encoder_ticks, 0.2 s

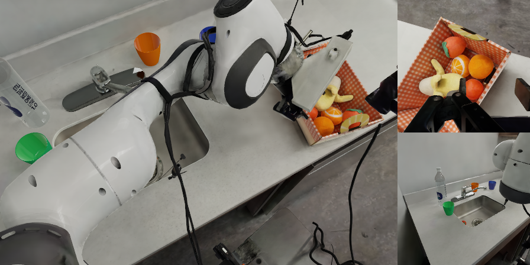R joints 41 79 -89 -127 51 121 -83, 320 -434 170, -41 -45 -80, -22 89 -39, 64. Camera 197 -2 769, 34 -28 -90, -63 -78 0
2510,2946,1034,604,2625,3425,1102,64

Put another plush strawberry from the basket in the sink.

2424,2926,1056,647,2650,3456,1046,64
